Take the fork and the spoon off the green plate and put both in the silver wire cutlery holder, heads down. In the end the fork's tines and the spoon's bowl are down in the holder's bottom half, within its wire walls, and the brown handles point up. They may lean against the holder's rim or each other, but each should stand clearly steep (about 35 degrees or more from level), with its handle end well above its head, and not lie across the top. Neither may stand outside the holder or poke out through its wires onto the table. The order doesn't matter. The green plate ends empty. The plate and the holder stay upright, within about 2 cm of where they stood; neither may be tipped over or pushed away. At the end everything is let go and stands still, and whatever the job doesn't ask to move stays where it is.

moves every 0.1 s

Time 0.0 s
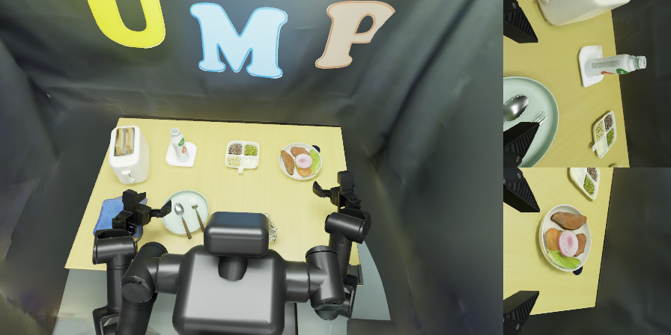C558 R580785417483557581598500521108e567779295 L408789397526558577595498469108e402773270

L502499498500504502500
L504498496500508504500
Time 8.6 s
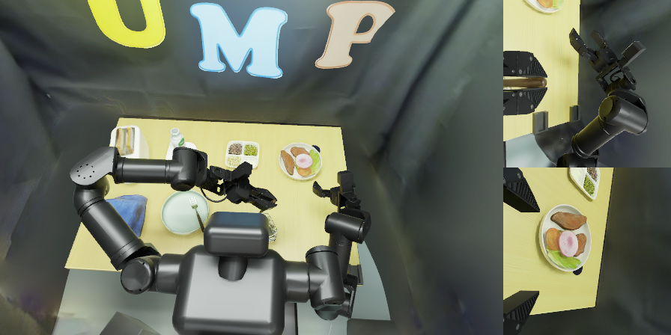C558 R580785417483557581598500521108e567779295 L523750370582557495498495400014e387695361

L521492501496493494490
L513495500497496496490
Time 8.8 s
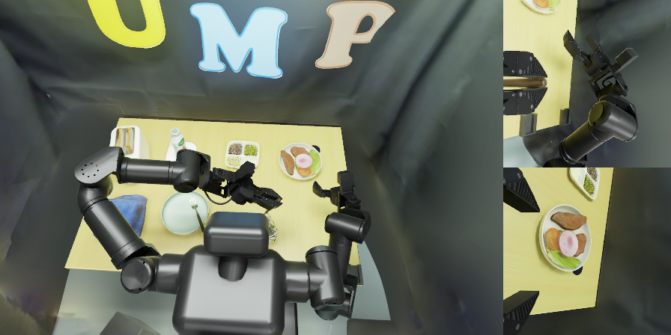C558 R580785417483557581598500521108e567779295 L526749371584554498502493400014e389696362

L511496500498496497490
L512496501498495497490
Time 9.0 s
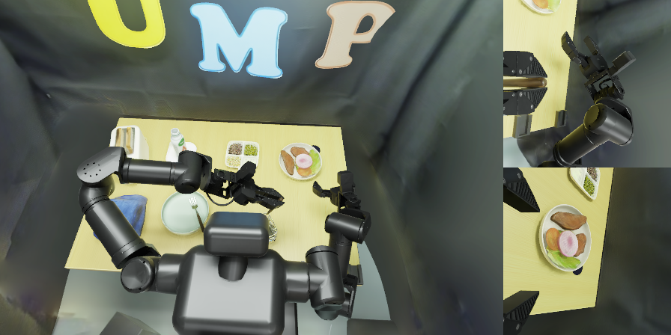C558 R580785417483557581598500521108e567779295 L529748371585552500505491401014e389697363

L512496499498496496490
L509497500498497497490
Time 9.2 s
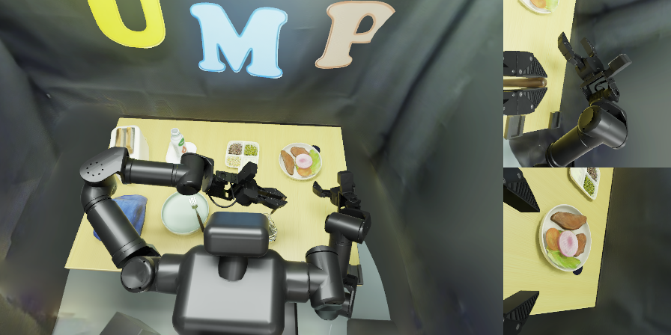C558 R580785417483557581598500521108e567779295 L531748371586550502508489401014e390698364

L507497500498498498490
L507496501499498498490
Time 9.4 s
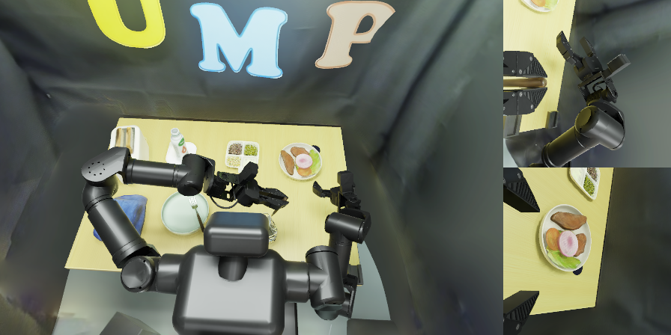C558 R580785417483557581598500521108e567779295 L532747371587549502509488401014e391699364

L507497501499497498490
L507497501499497498490
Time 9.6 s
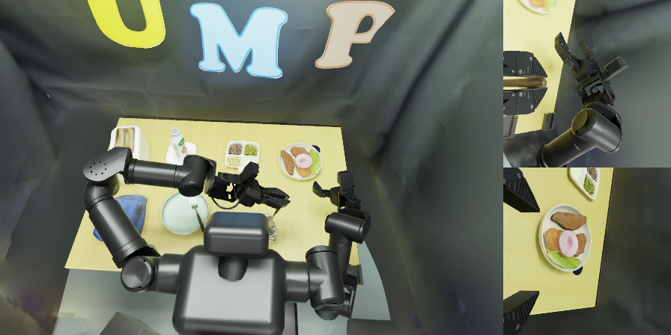C558 R580785417483557581598500521108e567779295 L533747371588548504512487401014e392699365

L506497499499498498490
L504498499
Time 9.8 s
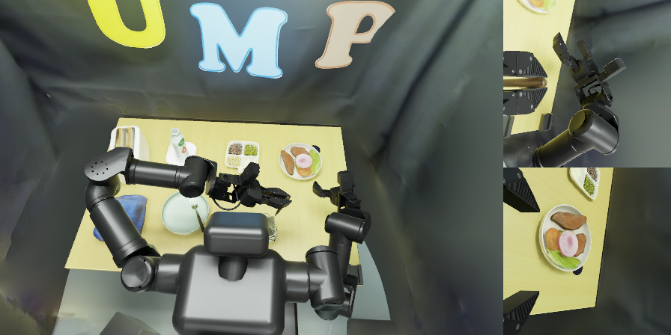C558 R580785417483557581598500521108e567779295 L534747371588547505513487402014e392700365

L502499499
hold
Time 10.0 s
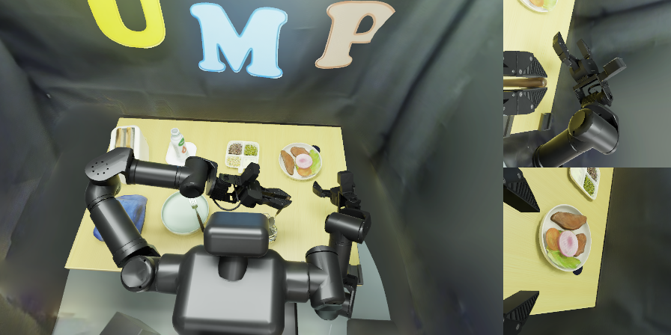C558 R580785417483557581598500521108e567779295 L534747371588547505513486402014e392700365

L501498500
L501498500
hold
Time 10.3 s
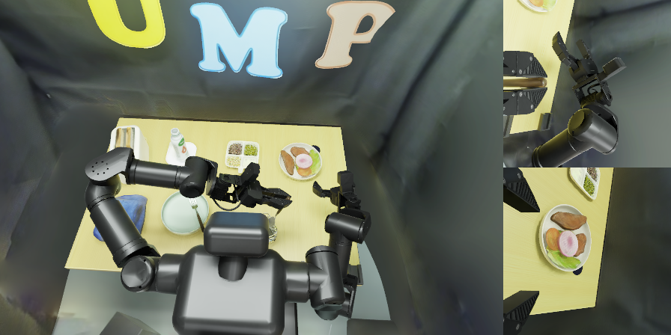C558 R580785417483557581598500521108e567779295 L535746371588547505513486402014e392700365

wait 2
L498510500
L497520499
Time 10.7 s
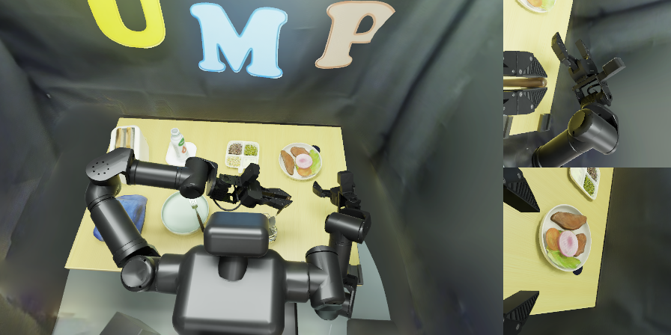C558 R580785417483557581598500521108e567779295 L535747371588546505512487402014e392701365

L494533497
L494537497
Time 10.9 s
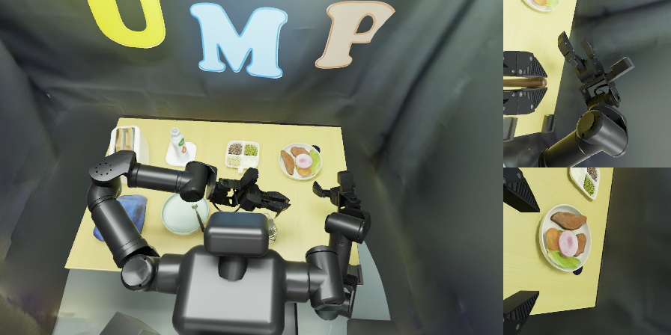C558 R580785417483557581598500521108e567779295 L534755371588546505512488402014e392705365

L494532497
L494532498
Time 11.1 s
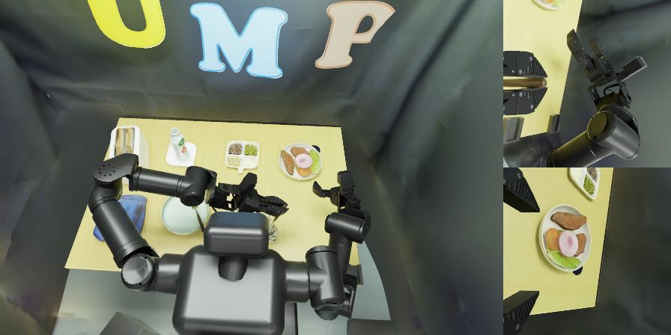C558 R580785417483557581598500521108e567779295 L533761370588546505512487402014e392709365

L494534499499500499490
L495530499
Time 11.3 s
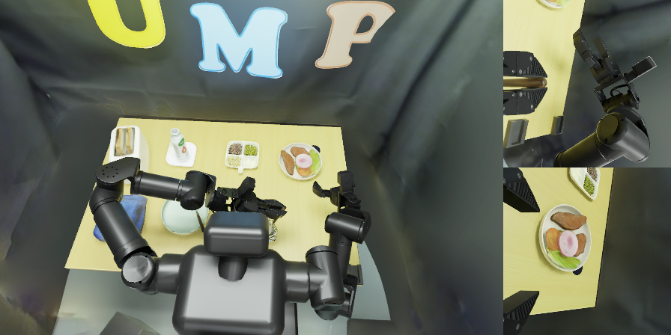C558 R580785417483557581598500521108e567779295 L532767370589546505512487402014e391713365

L496523499
L496520499
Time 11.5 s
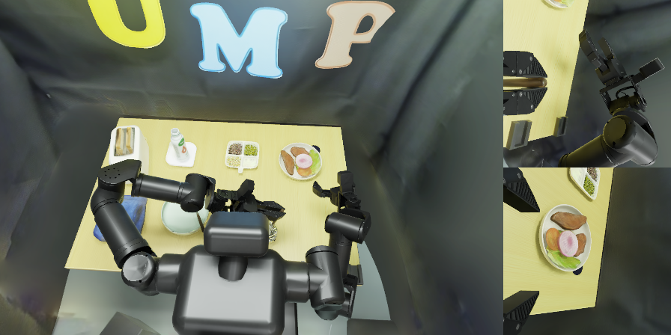C558 R580785417483557581598500521108e567779295 L531771370589546505512487402014e391715365

L496518498
L497512499
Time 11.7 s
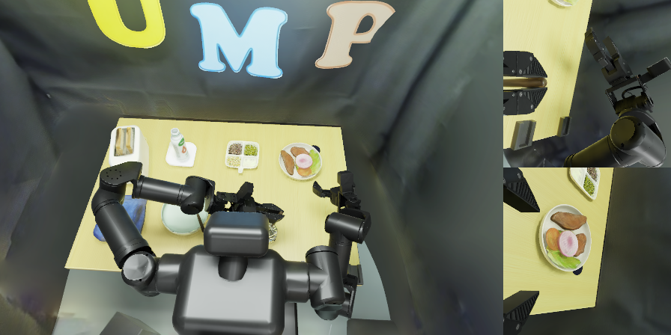C558 R580785417483557581598500521108e567779295 L531774369589546504512486402014e391717365

L499505500500500500518
L499503500500500500518
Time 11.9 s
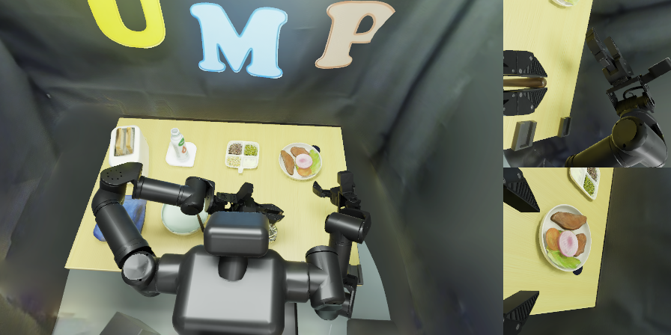C558 R580785417483557581598500521108e567779295 L531775369589546505512486402020e391717365

L499501500500500500516
L499502500499500501507
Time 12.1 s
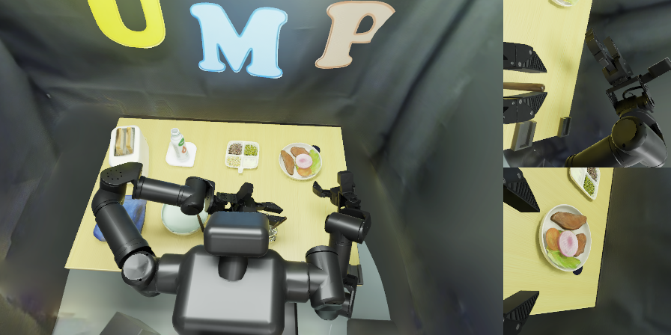C558 R580785417483557581598500521108e567779295 L531775369589546504512486402030e391717365

L499502500
hold
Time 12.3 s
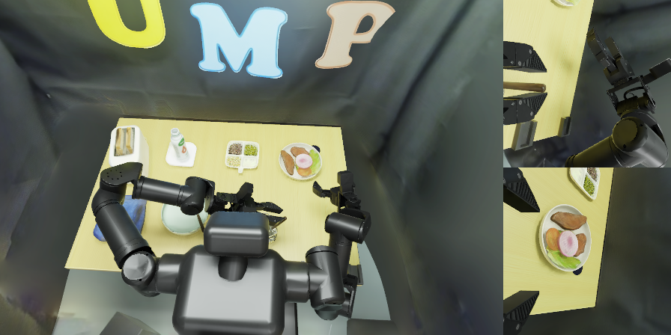C558 R580785417483557581598500521108e567779295 L530775369589546504512486402031e391717365

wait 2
L493496499502503502500
L487492499504507505500
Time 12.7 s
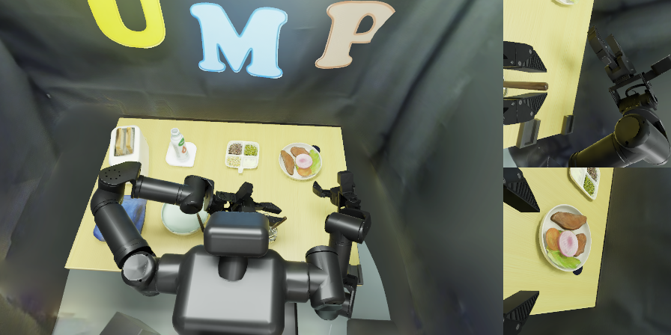C558 R580785417483557581598500521108e567779295 L529775369588547503510487401031e391716364

L478490501506511507500
L471490501508513509500
